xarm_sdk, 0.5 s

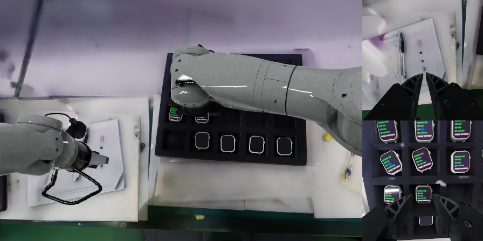R 368 63 31, 0 0 -100, -5 -100 0, 43. L 234 341 60, 0 0 -100, -9 -100 0, 16. Camera 137 -2 846, 26 14 -96, 3 -99 -14
right.set_servo_cartesian([367.7, 63.3, 31.4, 179.9, 0.1, -2.7])
right.set_gripper_position(406)
left.set_servo_cartesian([234.2, 340.7, 60.1, 179.8, -0.1, -5.2])
left.set_gripper_position(156)

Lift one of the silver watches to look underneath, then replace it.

right.set_servo_cartesian([369.9, 61.3, 22.7, 179.8, 0.0, -2.8])
right.set_gripper_position(399)
left.set_servo_cartesian([234.3, 340.7, 60.1, 179.8, 0.0, -5.2])
left.set_gripper_position(165)
